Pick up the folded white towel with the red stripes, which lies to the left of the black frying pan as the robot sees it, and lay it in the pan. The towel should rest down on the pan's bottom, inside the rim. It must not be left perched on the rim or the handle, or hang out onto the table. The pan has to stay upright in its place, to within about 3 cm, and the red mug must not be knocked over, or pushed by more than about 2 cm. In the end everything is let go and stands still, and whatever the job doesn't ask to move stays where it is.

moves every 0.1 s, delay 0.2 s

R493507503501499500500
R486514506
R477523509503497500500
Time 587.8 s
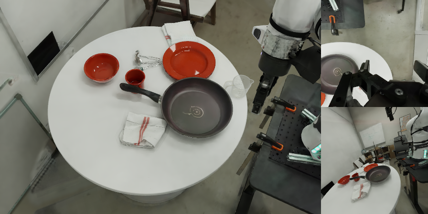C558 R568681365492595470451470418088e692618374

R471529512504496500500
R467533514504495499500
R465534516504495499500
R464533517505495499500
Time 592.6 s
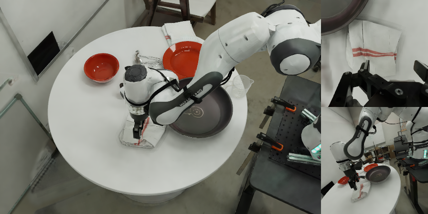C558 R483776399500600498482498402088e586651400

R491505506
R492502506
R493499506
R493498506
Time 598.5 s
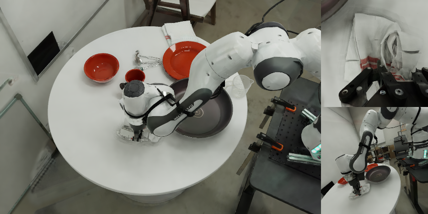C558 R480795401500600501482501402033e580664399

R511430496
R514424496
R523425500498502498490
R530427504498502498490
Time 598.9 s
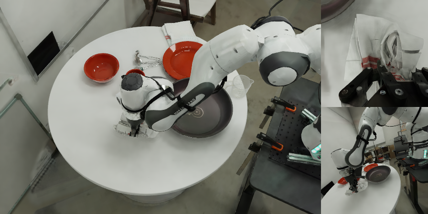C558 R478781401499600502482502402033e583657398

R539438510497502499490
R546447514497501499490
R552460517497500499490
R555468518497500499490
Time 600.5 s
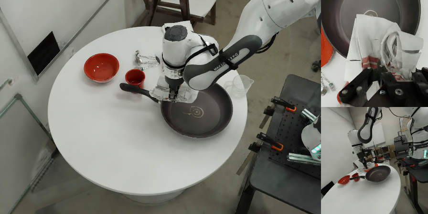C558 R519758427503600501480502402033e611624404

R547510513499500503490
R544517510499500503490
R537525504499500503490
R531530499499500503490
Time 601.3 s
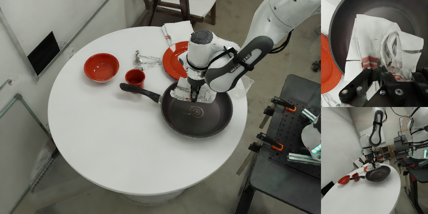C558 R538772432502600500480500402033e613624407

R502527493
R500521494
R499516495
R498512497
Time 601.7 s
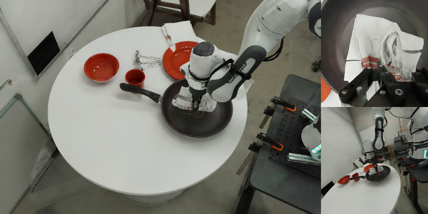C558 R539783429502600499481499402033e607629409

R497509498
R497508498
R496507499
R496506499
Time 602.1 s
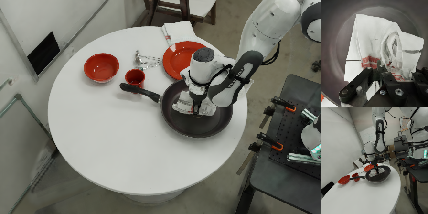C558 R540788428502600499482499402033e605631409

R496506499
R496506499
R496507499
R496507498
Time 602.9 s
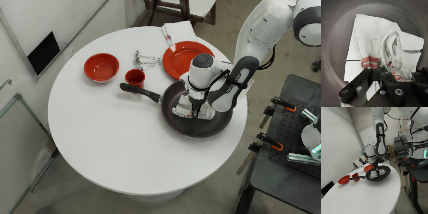C558 R540793426502600499482499402033e601634410

R497500500
R497500501
R498500500
hold
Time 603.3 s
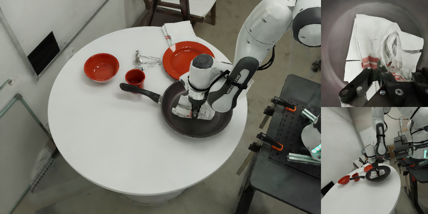C558 R539793426501600499482500402033e601635409

hold
hold
hold
hold
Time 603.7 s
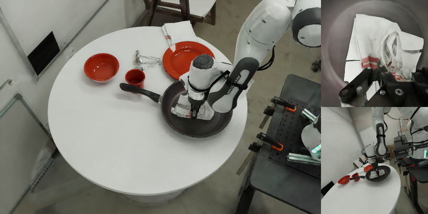C558 R538793426500600500481500402033e601635409

hold
R502499500
R502499500
R502499500
R502499500
R502499500
R502499500
R502499500
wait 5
R501499500500500500540
R501498500500500500540
R501497500500500500540
R499495500500500500540
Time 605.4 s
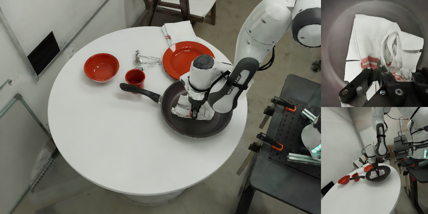C558 R539793426500600500481500402042e601635409

R498490501500500500537
R498485501500500500527
R498475501500500500519
R499467500500500500509
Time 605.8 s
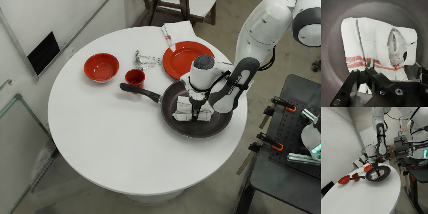C558 R539792426500600500481500402079e602634409

R500456500
R501449498
R502447497
R502449496
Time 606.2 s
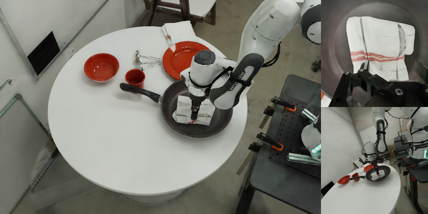C558 R538784427499600501481501402088e607629407

R503457496
R502465495
R502478495
R501487495
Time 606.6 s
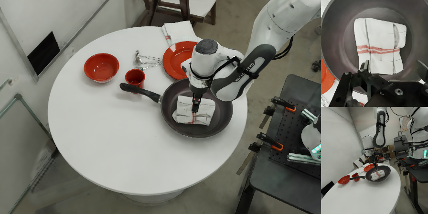C558 R538771428499600502481502402088e614622404

R501493496
R500496496
R499496497
R498496497
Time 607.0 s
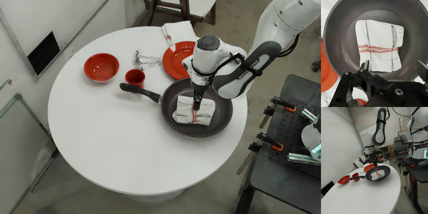C558 R539769427500600502480502402088e617620403

R498496498
R497496499
R497498500
R497499500
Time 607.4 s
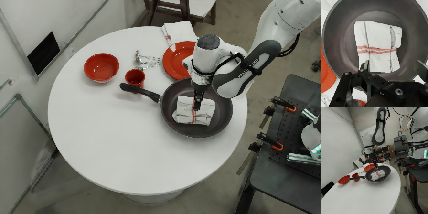C558 R539768426500600500481500402088e617620403

R497500500
R498501501
R498501501
R499502501
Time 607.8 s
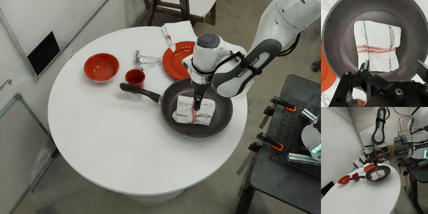C558 R539767426500600500481500402088e618620403

R499502500
R499502500
R499502500
R499502500
R499502500
R499502500
R499502500
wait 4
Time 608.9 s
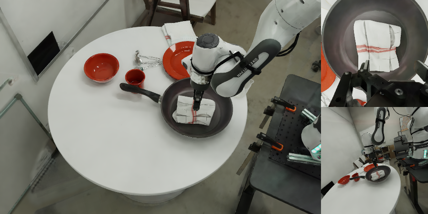C558 R539768426500600500481500402088e617620403

hold
hold
hold
hold
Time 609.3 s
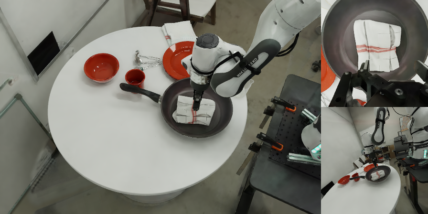C558 R539768426500600500481500402088e617620403

hold
hold
hold
hold
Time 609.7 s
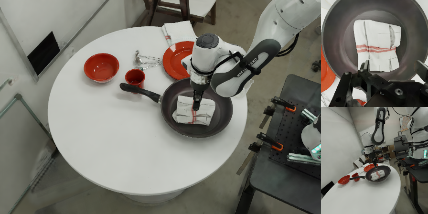C558 R539768426500600500481500402088e617620403

hold
hold
hold
hold
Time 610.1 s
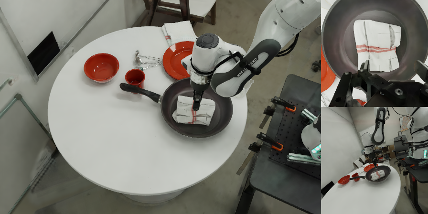C558 R539768426500600500481500402088e617620403

done
